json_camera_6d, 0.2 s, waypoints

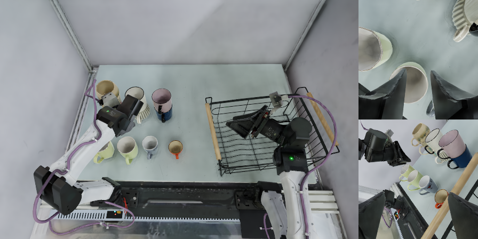R 187 3 743, -80 -51 30, 45 -20 87, 83. L -238 29 898, -40 -8 91, 79 -54 30, 31. Camera 966, -3 -51 -86
{"right": {"position": [0.187, 0.003, 0.743], "rotation": [0.387, -0.834, -0.393, 0.451, -0.200, 0.870], "gripper": 0.083}, "left": {"position": [-0.238, 0.029, 0.898], "rotation": [-0.468, -0.837, -0.284, 0.787, -0.541, 0.298], "gripper": 0.031}}

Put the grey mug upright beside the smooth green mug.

{"right": {"position": [0.187, 0.003, 0.742], "rotation": [0.388, -0.836, -0.389, 0.451, -0.196, 0.871], "gripper": 0.084}, "left": {"position": [-0.279, 0.026, 0.882], "rotation": [-0.449, -0.859, -0.246, 0.815, -0.507, 0.281], "gripper": 0.032}}
